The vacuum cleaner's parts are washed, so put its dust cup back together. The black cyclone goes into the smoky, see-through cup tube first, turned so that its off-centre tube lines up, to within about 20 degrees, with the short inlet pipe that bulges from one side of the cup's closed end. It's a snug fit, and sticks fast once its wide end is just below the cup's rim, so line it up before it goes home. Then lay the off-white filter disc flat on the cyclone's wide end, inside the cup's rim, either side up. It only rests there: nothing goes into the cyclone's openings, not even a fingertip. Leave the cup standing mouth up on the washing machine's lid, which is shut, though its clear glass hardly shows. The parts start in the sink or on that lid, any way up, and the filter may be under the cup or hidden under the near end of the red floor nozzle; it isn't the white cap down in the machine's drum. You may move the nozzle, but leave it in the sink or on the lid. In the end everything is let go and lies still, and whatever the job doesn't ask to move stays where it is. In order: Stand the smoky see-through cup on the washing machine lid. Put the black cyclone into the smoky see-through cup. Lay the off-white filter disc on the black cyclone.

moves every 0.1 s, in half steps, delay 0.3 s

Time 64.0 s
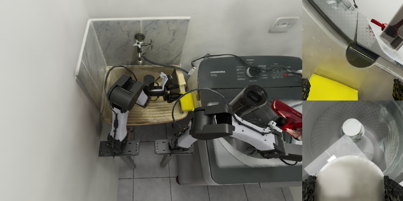C562 R626691306535581547576504436071 L542692369599508507510457410089

R482362511504526493490
R473360509505528495490
R471334507506532490490
R469362508508524490490
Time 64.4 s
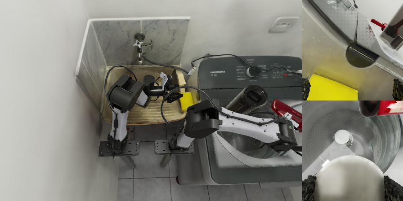C562 R628673306544580540569498427071 L542692369599508507510457410089

R453366510508524492490
R439368513509526496490
R424364540510526498490
R407374565512524499490
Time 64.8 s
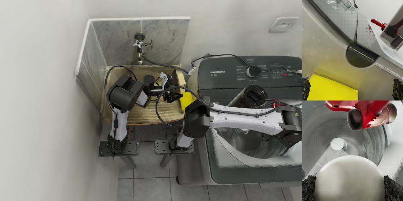C562 R628656305552579533558496419071 L542692369599508507510457410089

R396418578512518507490
R399446573513518509490
R410460558512518507490
R433464536509516502490
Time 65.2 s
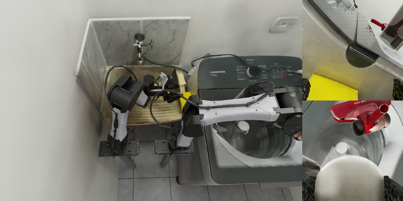C562 R621639313555579529549497413071 L542692369599508507510457410089

R445470527508516500490
R452478523508514500490
R453480526510510499490
R454482520510510499490
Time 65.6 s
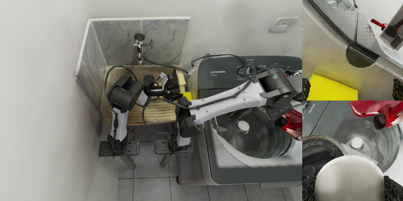C562 R611637323551581529547502412071 L542692369599508507510457410089

R460480514510510498490
R464478511507508496490
R468476510507506494490
R469474508509506494490
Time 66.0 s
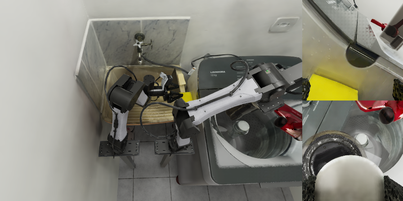C562 R607638329549583527543505410071 L542692369599508507510457410089

R469474508509504494490
R471474507509504494490
R474472505508504492490
R477472500508504492490
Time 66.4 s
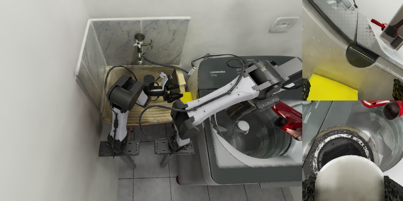C562 R605640331547584526541506409071 L542692369599508507510457410089

R480468495508502492490
R483466496508502490490
R481466497508500490490
R481466497508500490490
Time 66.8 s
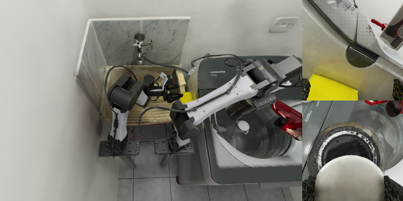C562 R604640332547585526539506408071 L542692369599508507510457410089

R483470498508500492490
R489478499507500494490
R497488503
R501494504
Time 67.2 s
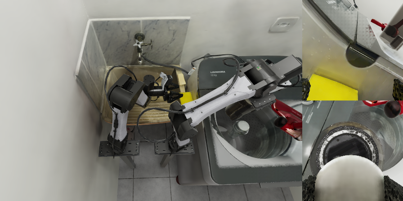C562 R602638332549583526539506408071 L542692369599508507510457410089

R500494502
R500496502
hold
hold
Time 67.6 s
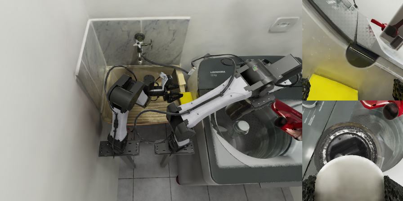C562 R601637331551582527539507408071 L542692369599508507510457410089

R500504502
hold
hold
hold
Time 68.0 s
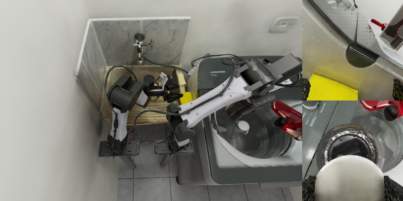C562 R601636332551581528539507408071 L542692369599508507510457410089

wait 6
R519504510
R538506519
R550508524
R551504522
R539496517502498493490
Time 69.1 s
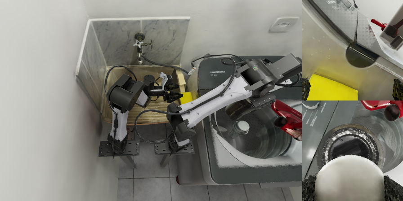C562 R602636332550582528539508408071 L542692369599508507510457410089

R528492513504498491490
R519498512503498489490
R517504510504498491490
R515512509502500491490
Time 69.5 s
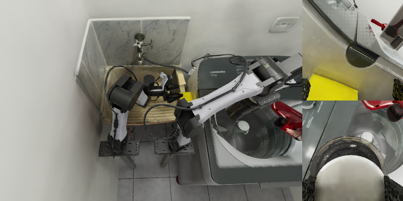C562 R608640335547584527539508408071 L542692369599508507510457410089

R508510508502500491490
R506504507504500491490
R503498505503500489490
R503496503503500489490
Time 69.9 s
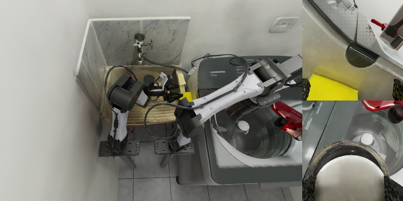C562 R610643336547584527539508408071 L542692369599508507510457410089

R502494501503500489490
R502494501502500491490
R500494502502500491490
R500494502502500493490
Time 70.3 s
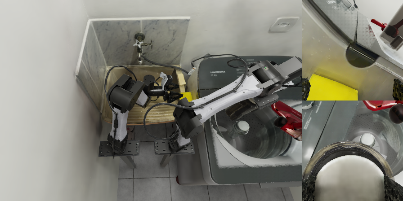C562 R610645336547584527539508408071 L542692369599508507510457410089

R500494502502500493490
R500494502502500493490
R500494500500500494490
R500494500
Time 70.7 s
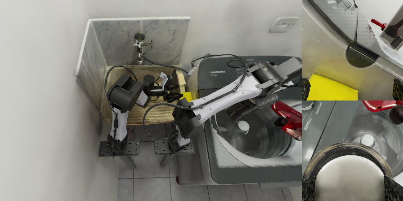C562 R610645336548583528539508408071 L542692369599508507510457410089

R502494500
R502496500
hold
hold
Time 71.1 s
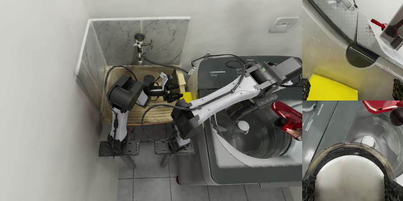C562 R610644337549582529540508409071 L542692369599508507510457410089

hold
R500500498500502500514
R500500498500502500510
R500500498500502500507
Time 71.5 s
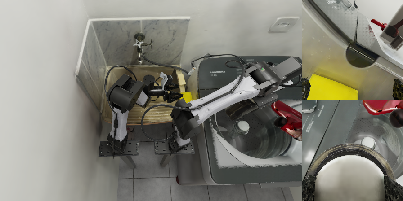C562 R610644337550582529540508409071 L542692369599508507510457410089

hold
hold
hold
R501492498
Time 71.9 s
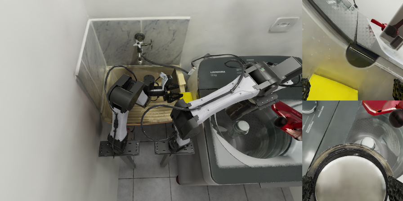C562 R610644337550582529540508409080 L542692369599508507510457410089

R501482498
R501468498
R501456496501500498500
R500458494500500500500
R498464492500498502500
R498466492499498504500
